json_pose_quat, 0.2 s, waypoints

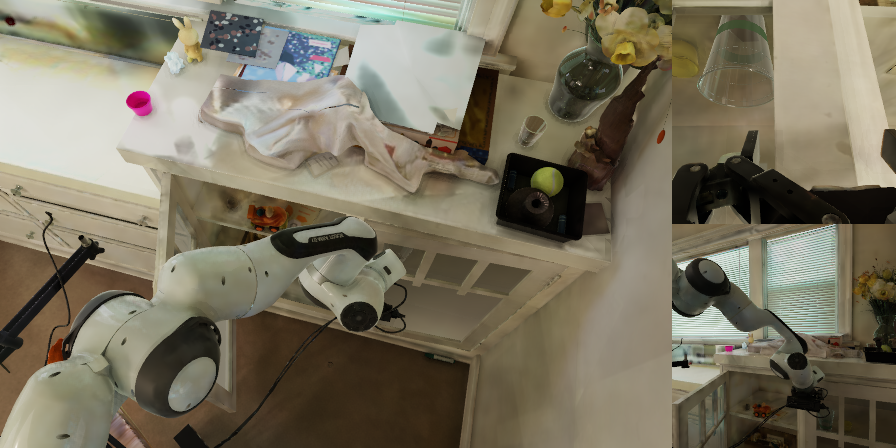R 783 89 -195, 60 39 -70, -54 84 1, 88. Camera 385 -172 887, 32 31 -89, 69 -72 0
{"arm": {"position": [0.783, 0.089, -0.195], "rotation": [0.370, -0.255, 0.886, 0.114], "gripper": 0.088}}

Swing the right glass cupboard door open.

{"arm": {"position": [0.789, 0.088, -0.201], "rotation": [0.365, -0.255, 0.889, 0.109]}}
